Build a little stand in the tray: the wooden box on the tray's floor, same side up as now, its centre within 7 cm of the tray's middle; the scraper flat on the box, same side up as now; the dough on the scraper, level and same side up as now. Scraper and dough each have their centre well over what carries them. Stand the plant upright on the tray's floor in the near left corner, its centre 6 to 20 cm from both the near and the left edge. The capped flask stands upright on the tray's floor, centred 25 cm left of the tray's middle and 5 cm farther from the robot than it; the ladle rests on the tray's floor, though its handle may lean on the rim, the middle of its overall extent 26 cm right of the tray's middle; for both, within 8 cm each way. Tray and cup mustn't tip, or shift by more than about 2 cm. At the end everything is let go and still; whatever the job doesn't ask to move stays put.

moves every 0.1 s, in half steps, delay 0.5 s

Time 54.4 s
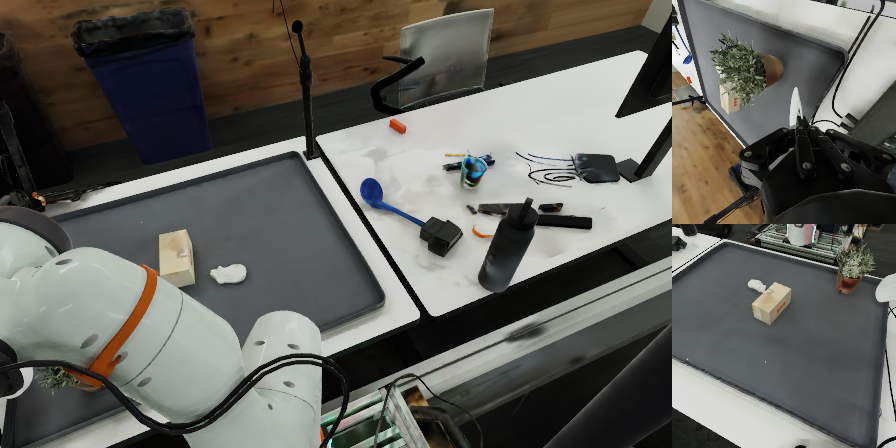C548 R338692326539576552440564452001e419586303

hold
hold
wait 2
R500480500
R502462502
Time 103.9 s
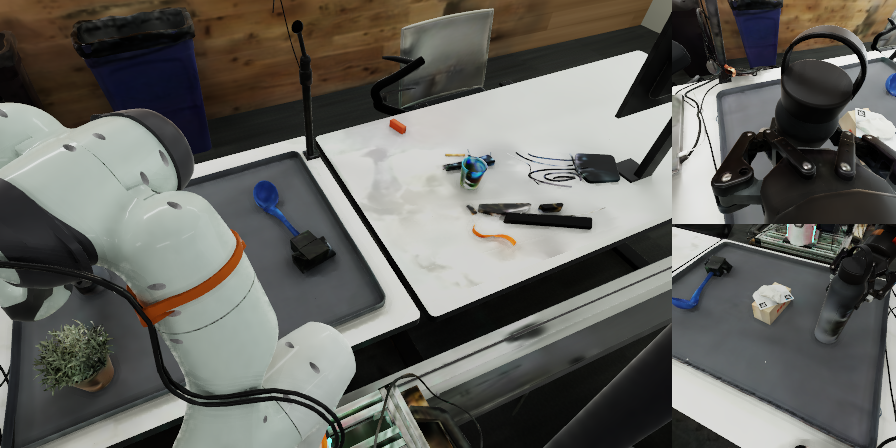C548 R351683405498559581600498504075e442573327

R501502496
hold
hold
hold
hold
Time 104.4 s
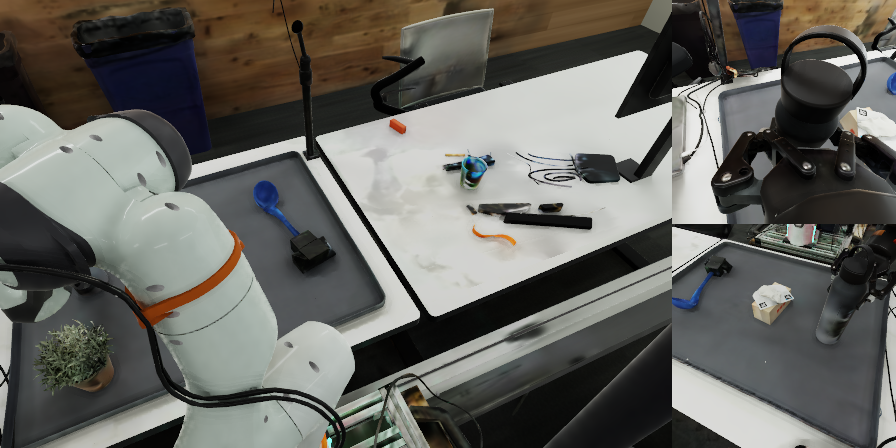C548 R350683404497558582600500503075e442573327

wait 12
R502502498500500500514
R502502498500500500512
R502502498500500500512
R502500500500500498507
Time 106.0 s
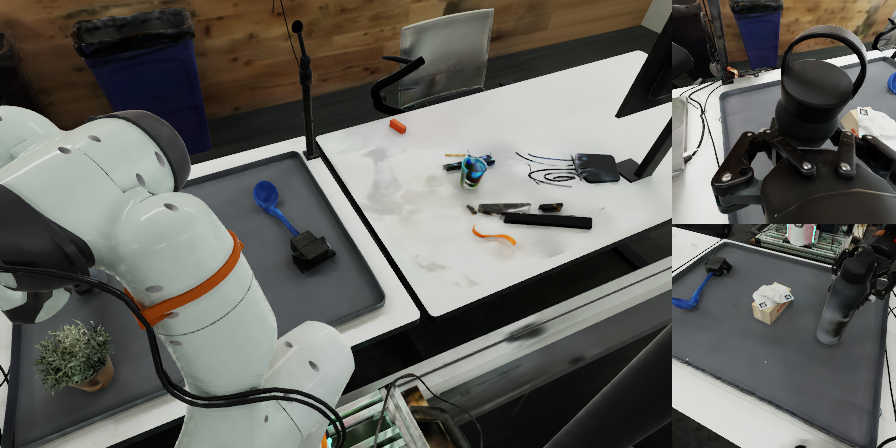C548 R350683404497557582600500503075e442573326

hold
R498496502
R498496502
R498496502
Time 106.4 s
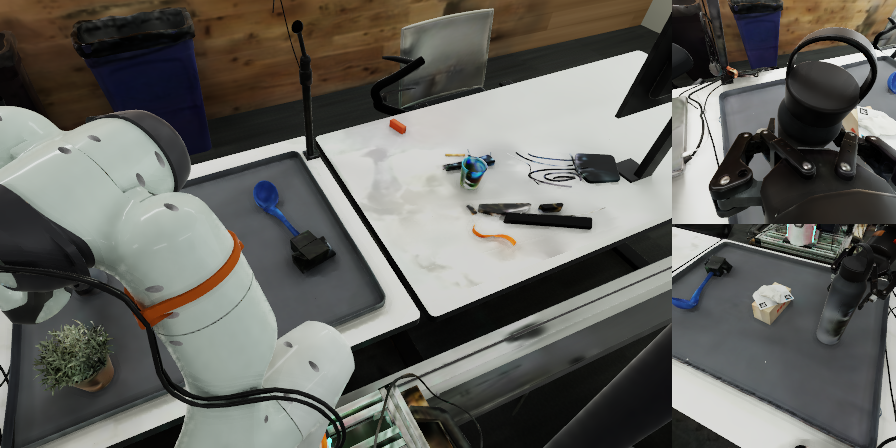C548 R350684404497558582600500503087e442573326

R498496502
R498496502
R498496502
R504482486
R512470469501502496500
R514450445
R516438426
R518428412
R523422404
R526426411
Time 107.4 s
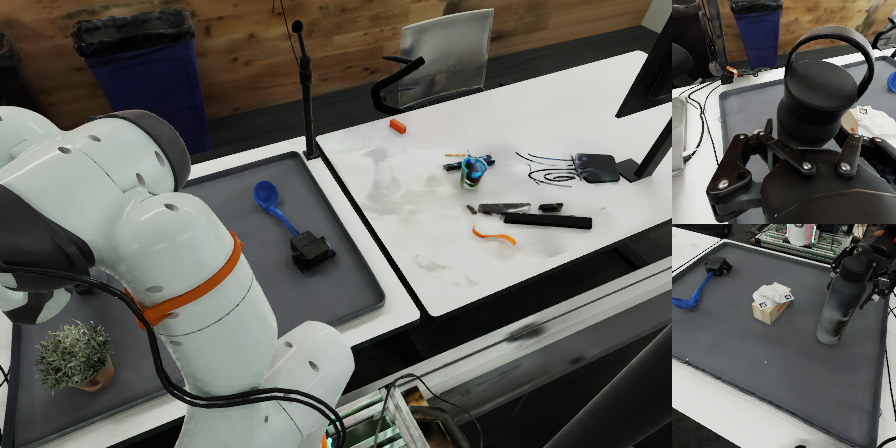C548 R350682403497557582600501503087e443572325

R527432417
R527448435
R525464451
R516484474
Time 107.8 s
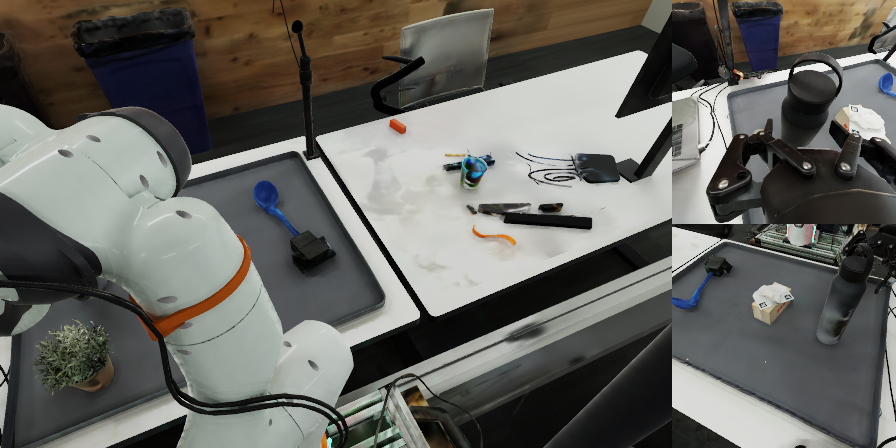C548 R349672393497557582600500503087e446568319

R507500491498500498500
R504508499
R504510499
R504510499
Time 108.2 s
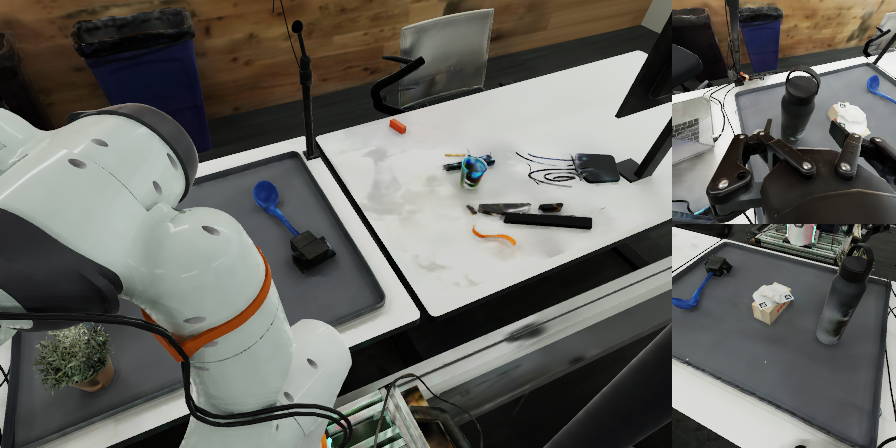C548 R350662383497556583600500503087e452564313

R504510499
R504510499
R504510499
R502508498
